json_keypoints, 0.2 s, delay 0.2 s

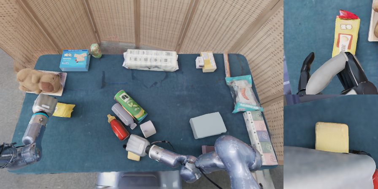R 253 20 15, -25 2 -97, 11 99 -1, 88, tips -33 81 128, -50 156 132, -43 84 83, -61 79 76, -73 80 61. L 400 451 137, -16 26 -95, 98 -3 -17, 84, tips 20 81 133, 32 154 141, 29 76 82, 46 81 73, 59 83 56. Camera 226 -9 858, 36 1 -93, 3 -100 0
{"right": {"points": [283.2, 17.5, 130.9, 247.0, -33.4, 15.1, 258.8, 73.9, 14.6], "thumb": [-33.2, 81.1, 128.3], "index": [-49.9, 155.8, 131.7], "middle": [-43.1, 84.2, 82.6], "ring": [-60.6, 79.2, 76.5], "little": [-72.6, 80.2, 60.9]}, "left": {"points": [418.5, 419.7, 251.3, 450.9, 449.4, 128.2, 348.6, 452.9, 146.0], "thumb": [19.8, 80.9, 132.8], "index": [31.5, 153.7, 141.4], "middle": [28.6, 75.9, 81.9], "ring": [46.0, 81.4, 72.8], "little": [59.2, 82.8, 56.0]}}

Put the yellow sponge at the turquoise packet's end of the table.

{"right": {"points": [285.2, 16.2, 131.0, 253.1, 7.4, 15.0, 256.0, 32.5, 15.0], "thumb": [-27.7, 93.0, 118.4], "index": [-48.8, 138.6, 133.8]}, "left": {"points": [418.5, 419.6, 251.3, 452.8, 449.2, 127.8, 346.7, 452.9, 146.3], "index": [31.6, 153.4, 141.4]}}
